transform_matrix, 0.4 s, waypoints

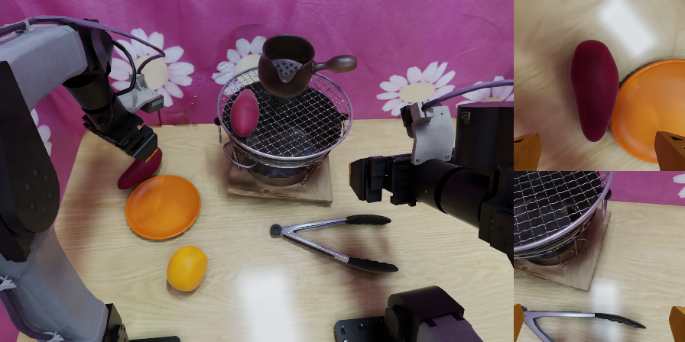R 214 -208 215, 76 7 -65, 9 -100 0, 92. L 368 229 109, 12 -10 -99, -61 -79 0, 71. Camera -49 44 585, 58 -10 -81, -9 -99 6
right matrix: 0.643 0.089 0.761 0.214 0.060 -0.996 0.066 -0.208 0.764 0.003 -0.645 0.215; gripper: 0.092
left matrix: 0.783 -0.610 0.125 0.368 -0.602 -0.792 -0.101 0.229 0.161 0.004 -0.987 0.109; gripper: 0.071

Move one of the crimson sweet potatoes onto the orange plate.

right matrix: 0.643 0.086 0.761 0.214 0.057 -0.996 0.064 -0.208 0.764 0.002 -0.646 0.216; gripper: 0.093
left matrix: 0.783 -0.609 0.129 0.386 -0.602 -0.793 -0.094 0.226 0.160 -0.004 -0.987 0.050; gripper: 0.072
